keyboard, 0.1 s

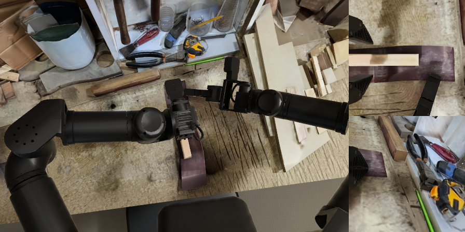R 45 976 358, -71 64 29, 69 71 14, 0. L 25 923 212, -1 100 6, 98 0 19, 57. Camera 993, 0 96 26, 100 0 0

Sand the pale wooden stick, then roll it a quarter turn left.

R> f1 L> x1
